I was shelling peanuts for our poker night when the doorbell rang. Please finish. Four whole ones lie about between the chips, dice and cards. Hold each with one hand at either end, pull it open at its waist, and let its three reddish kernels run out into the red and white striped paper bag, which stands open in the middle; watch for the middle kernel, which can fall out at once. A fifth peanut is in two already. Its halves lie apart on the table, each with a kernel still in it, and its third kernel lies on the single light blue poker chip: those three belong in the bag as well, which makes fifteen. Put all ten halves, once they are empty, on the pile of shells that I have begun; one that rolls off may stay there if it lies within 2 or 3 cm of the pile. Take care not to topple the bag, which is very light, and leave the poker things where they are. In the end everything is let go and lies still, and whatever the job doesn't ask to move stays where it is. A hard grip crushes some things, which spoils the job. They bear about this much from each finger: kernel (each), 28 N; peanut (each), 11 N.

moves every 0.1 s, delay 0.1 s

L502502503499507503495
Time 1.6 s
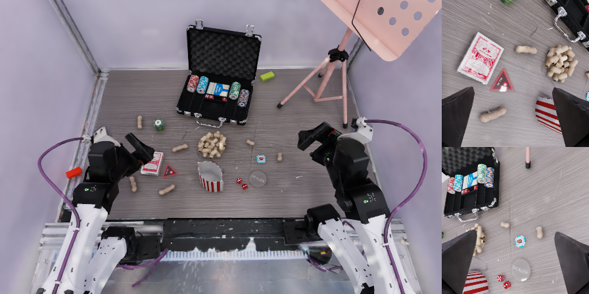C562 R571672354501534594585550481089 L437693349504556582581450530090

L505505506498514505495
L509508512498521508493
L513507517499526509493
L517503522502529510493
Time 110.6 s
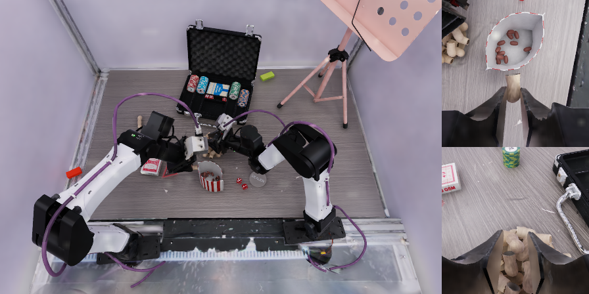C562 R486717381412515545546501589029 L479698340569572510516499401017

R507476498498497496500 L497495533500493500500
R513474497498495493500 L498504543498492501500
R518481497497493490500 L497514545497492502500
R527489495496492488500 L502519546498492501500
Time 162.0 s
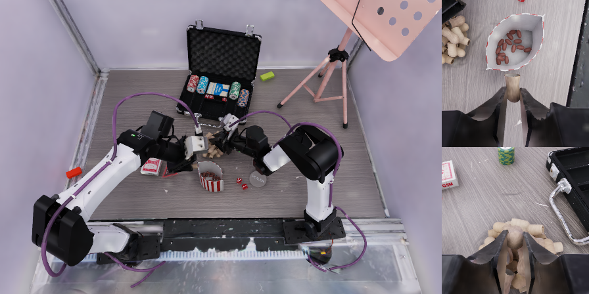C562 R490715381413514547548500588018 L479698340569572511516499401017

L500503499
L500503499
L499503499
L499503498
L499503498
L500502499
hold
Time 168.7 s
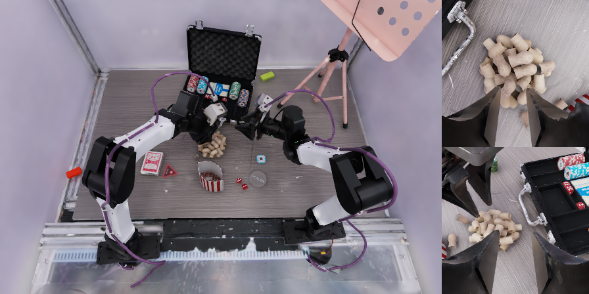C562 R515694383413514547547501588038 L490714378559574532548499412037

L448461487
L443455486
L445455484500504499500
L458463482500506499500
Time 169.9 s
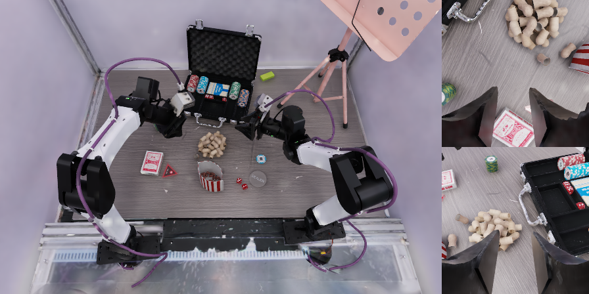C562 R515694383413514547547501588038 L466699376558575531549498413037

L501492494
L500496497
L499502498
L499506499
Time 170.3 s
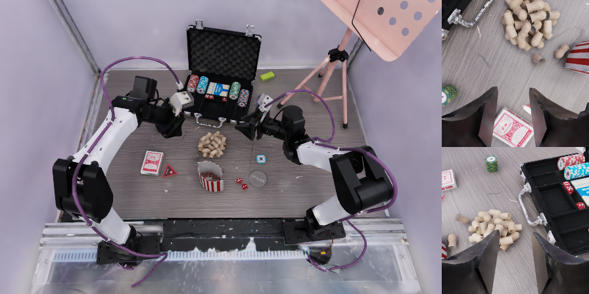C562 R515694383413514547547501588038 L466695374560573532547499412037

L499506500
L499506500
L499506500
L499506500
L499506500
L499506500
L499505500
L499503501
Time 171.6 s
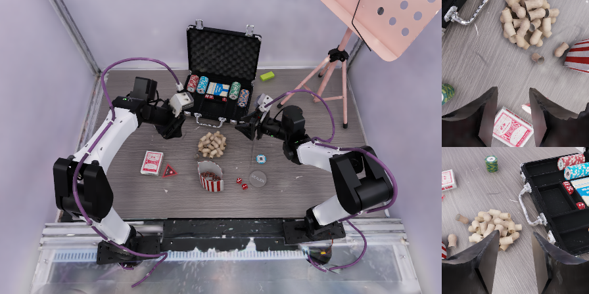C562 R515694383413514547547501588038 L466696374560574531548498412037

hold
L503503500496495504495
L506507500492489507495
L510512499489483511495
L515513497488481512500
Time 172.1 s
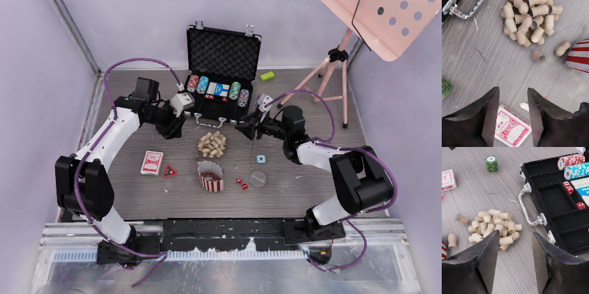C562 R515694383413514547547501588038 L467700374554578530553495416033

L516512495488479513500
L513514495488477513500
L511516494488476514500
L509517493487475514500
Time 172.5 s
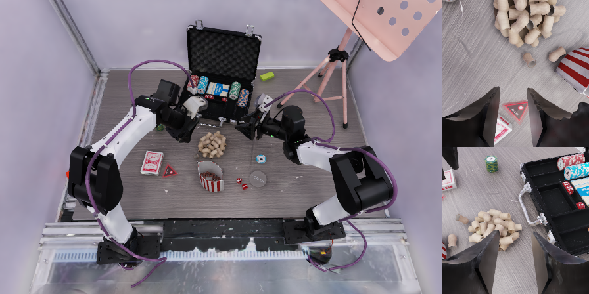C562 R515694383413514547547501588038 L473706372539588527567492426033

L508517493488475514500
L507517493488475514500
L505517493488476514500
L504515493489478513500
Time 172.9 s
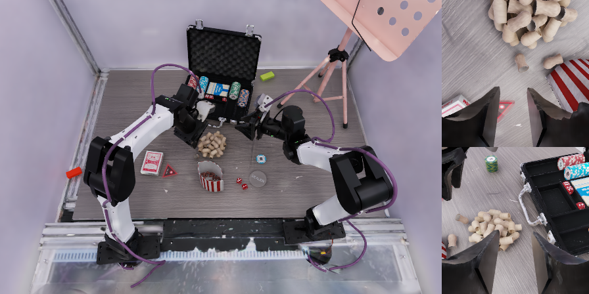C562 R515694383413514547547501588038 L477714370523595521582493443033

L502511493492482511500
L500507493493484510500
L499504495494487509500
L500502497495488508500
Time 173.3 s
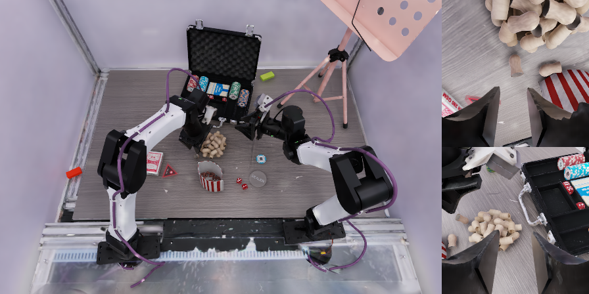C562 R515694383413514547547501588038 L478720368512598515590496457033

L499502497495490508500
L499500495496492507500
L499500496497495506500
L499500497499497504500
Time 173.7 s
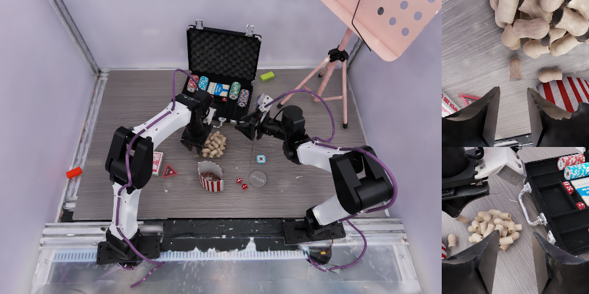C562 R515694383413514547547501588038 L479723368506599511593498464033

L499500498500498503500
L499498499
L499498498
L499498499
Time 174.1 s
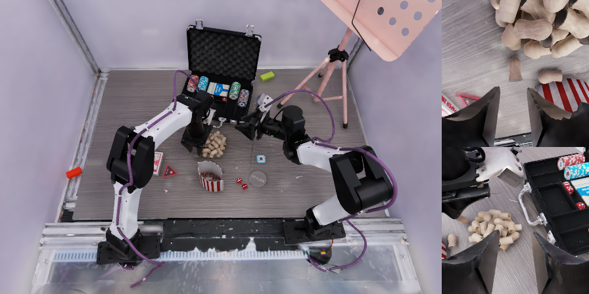C562 R515694383413514547547501588038 L479723368505599510594498466033

L499498499
L499498499
L499498499
L499498498
L500498498
L500498498
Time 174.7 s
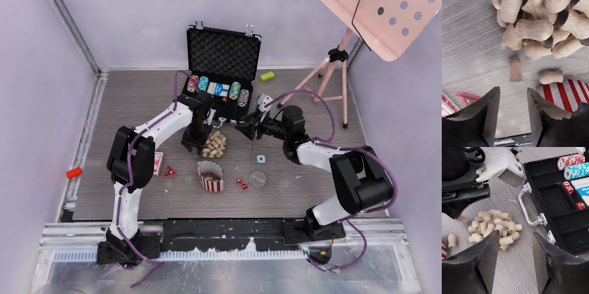C562 R515694383413514547547501588038 L479723368504599511594500466033

L499498499
L499498499
L499498500
L500498500
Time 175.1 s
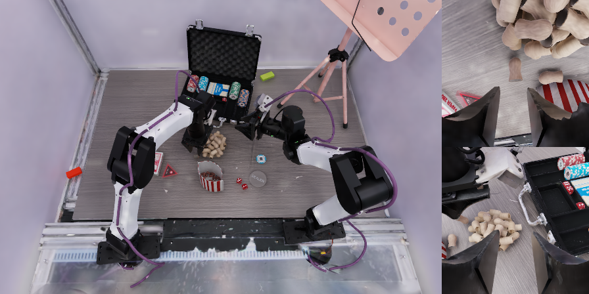C562 R515694383413514547547501588038 L479723368503599511594501466033

L500498501
L501498502
L501498502
L501498502
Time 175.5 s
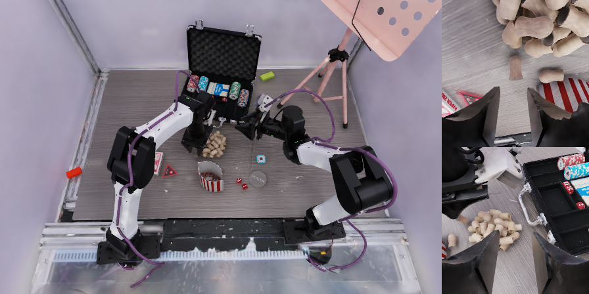C562 R515694383413514547547501588038 L478723368503599511594501466033

hold
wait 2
L500503500500501500495
L500506500500501500495
L500509500499501500495
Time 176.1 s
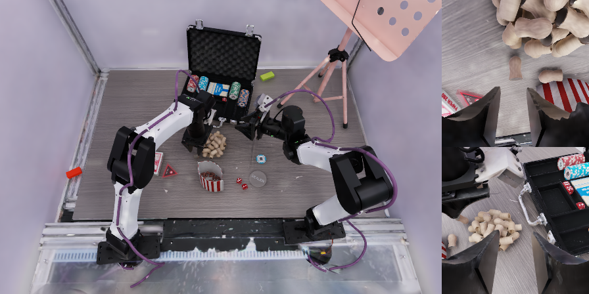C562 R515694383413514547547501588038 L479723368503599511594501466029

L500512499
L500514499
L501517499
L501518499
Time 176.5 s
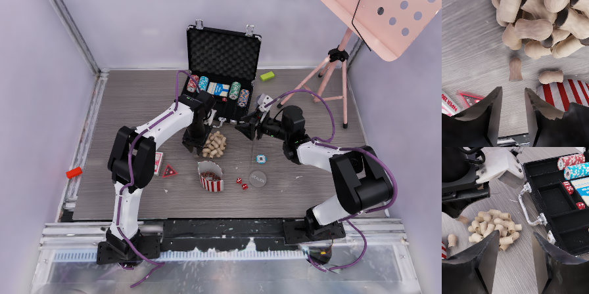C562 R515694383413514547547501588038 L479723368503599511594501466027

L500520498
L500521497
L500521496
L500521497
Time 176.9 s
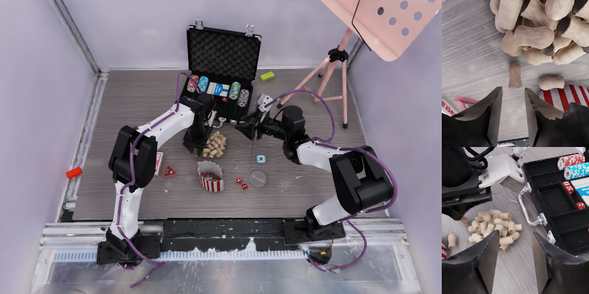C562 R515694383413514547547501588038 L479726368503599511594501466027

L500521497
L500518497
L500515497
L500512496
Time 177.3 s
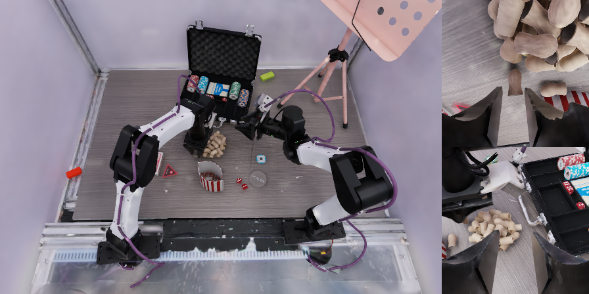C562 R515694383413514547547501588038 L479729368503599511594501466027

L500511496
L500511496
L499511495
L499510496
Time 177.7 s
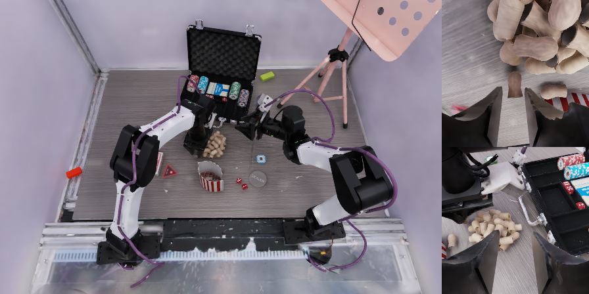C562 R515694383413514547547501588038 L479730368503599511594501466027

L500506497
L501502500
hold
hold
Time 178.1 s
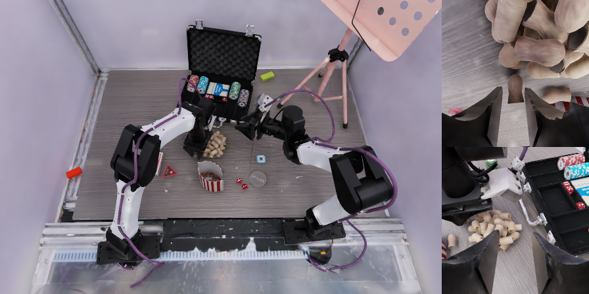C562 R515694383413514547547501588038 L479732368503599510594501466027

hold
hold
L500499499500500500495
L500499500500500500495
L500499500500500500493
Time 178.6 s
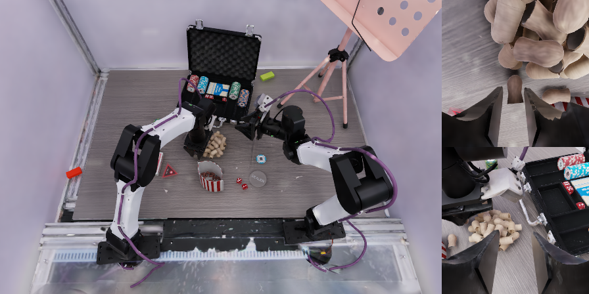C562 R515694383413514547547501588038 L479732368503599510594501466023

L500499500500500500493
L500499500500500500493
hold
hold
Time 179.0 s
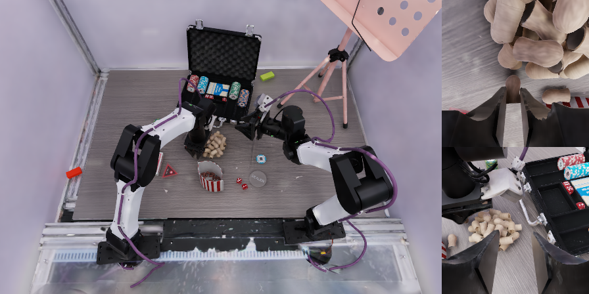C562 R515694383413514547547501588038 L479732368503599510594501466017

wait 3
L500492500
L499485500
L501473501
L502461504
L507451509508504495500
L509447510514509492500
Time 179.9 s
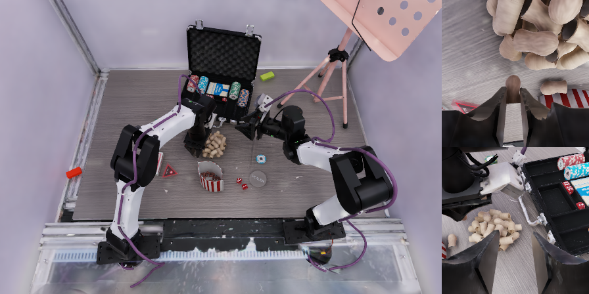C562 R515694383413514547547501588038 L480726369503599511594501465017

L513448512518513489500
L519446516522515487500
L527460525523516486500
L530476528522515486500
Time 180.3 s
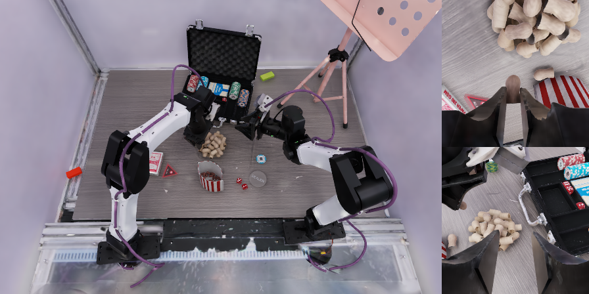C562 R515694384413514547547501588038 L483713372514596525589499454017

L526488525518512489500
L521497521517511489500
L517497519517509489500
L515497517517509489500
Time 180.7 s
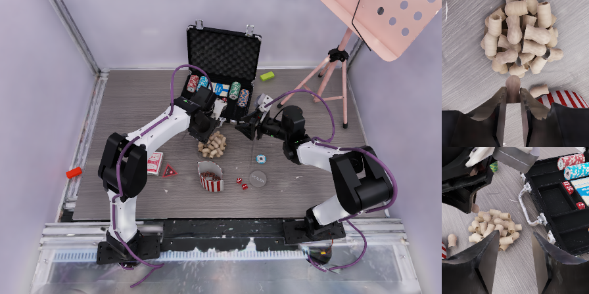C562 R515694384413514547547501588038 L487717375523592533583499445017

L515491517517507489500
L515486519517506489500
L514484517514504490500
L512485515511503491500
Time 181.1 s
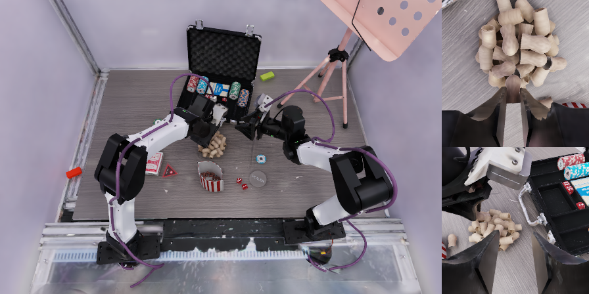C562 R515694384413514547547501588038 L488721376528588538580500440017

L510486513509502492500
L508489511508501494500
L507488510507501495500
L506487510507501495500
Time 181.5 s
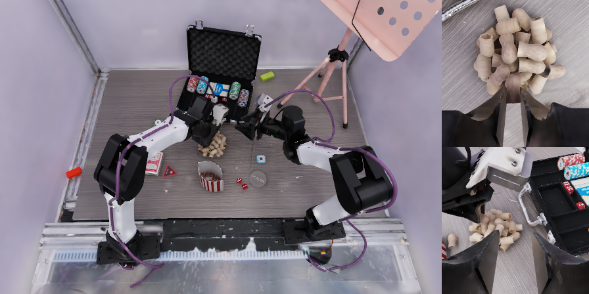C562 R515694384413514547547501588038 L490722377531586540579500439017

L505486508506500495500
L505487507505500496500
L504487507505500496500
L504486507505500496500
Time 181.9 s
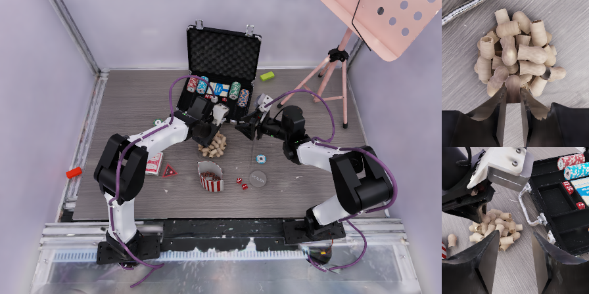C562 R515694384413514547547501588038 L490722378532586541579500439017

L504487507505500496500
L503488505504500497500
L502491503502500497500
L500496501
